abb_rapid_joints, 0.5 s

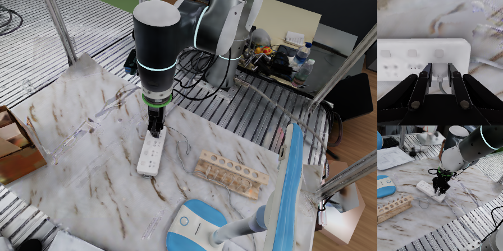R joints 10 -19 -3 131 1 60 72, 483 -56 47, 0 0 -100, -92 -39 0, 24. Camera 850 205 692, -57 -22 -79, -49 86 12
MoveAbsJ [9.8,-18.8,-3.2,130.5,1.3,59.5,72.4], vmax, fine, tool0;
g_MoveTo 24.3;

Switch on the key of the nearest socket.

MoveAbsJ [12.2,-18.3,-5.8,133.5,-5.3,61.7,78.0], vmax, fine, tool0;
g_MoveTo 46.2;
